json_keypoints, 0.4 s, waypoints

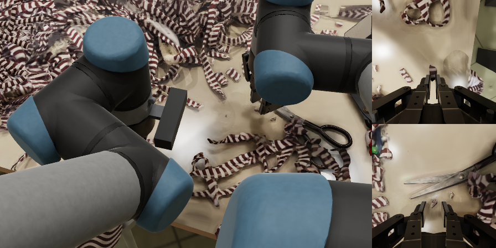R 686 13 36, 1 0 -100, -70 -71 0, 24. L 493 191 60, 0 -1 -100, -100 -6 0, 8. Camera 163 -2 768, 50 16 -85, 31 -95 0
{"right": {"points": [685.3, 13.8, 156.0, 701.5, 29.2, 36.0, 670.8, -2.2, 35.9]}, "left": {"points": [492.9, 191.8, 180.1, 479.0, 190.2, 60.1, 507.0, 191.9, 60.1]}}

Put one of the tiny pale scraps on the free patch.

{"right": {"points": [684.4, 13.4, 144.2, 699.7, 28.6, 24.1, 668.9, -3.0, 24.4]}, "left": {"points": [492.7, 191.9, 180.1, 481.2, 190.4, 60.1, 504.8, 191.8, 60.1]}}
